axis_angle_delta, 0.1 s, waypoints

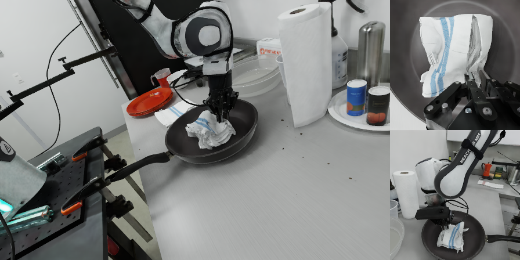R 569 56 43, -26 -5 -97, 95 15 -26, 15. Camera 347 -533 429, 17 84 -52, 86 -38 -34

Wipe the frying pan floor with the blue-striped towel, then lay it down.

position: 0.0 4.4 0.5; rotation: 0.89 -0.30 -0.34 1.0; gripper: 0.0
